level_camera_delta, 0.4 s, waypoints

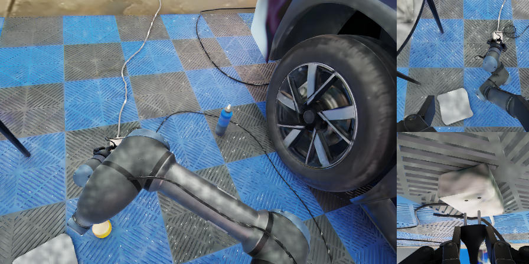R -262 1024 644, 13 58 80, -99 1 15, 30. L -375 357 198, -12 89 44, 95 -3 32, 88. Camera 1110, 12 78 61, 99 -15 0

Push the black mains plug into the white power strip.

R499514500499495502470
